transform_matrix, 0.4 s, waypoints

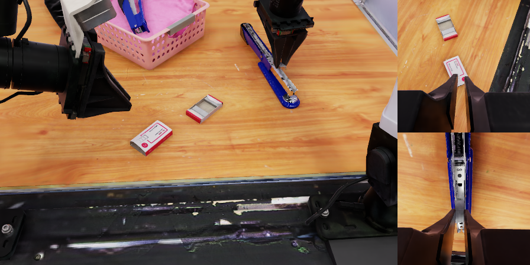R 325 -223 56, 13 3 -99, 19 -98 0, 12. L 144 60 123, 34 -83 -43, -92 -38 1, 8. Camera -218 -27 437, 68 -4 -74, -6 -100 0
right matrix: 0.973 0.191 0.131 0.325 0.189 -0.982 0.029 -0.223 0.135 -0.003 -0.991 0.056; gripper: 0.012
left matrix: 0.175 -0.923 0.342 0.144 -0.398 -0.384 -0.833 0.060 0.901 0.009 -0.435 0.123; gripper: 0.008

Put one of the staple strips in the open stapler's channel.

right matrix: 0.972 0.194 0.130 0.324 0.191 -0.981 0.032 -0.223 0.134 -0.006 -0.991 0.044; gripper: 0.004
left matrix: 0.169 -0.925 0.340 0.142 -0.395 -0.379 -0.837 0.059 0.903 0.007 -0.429 0.125
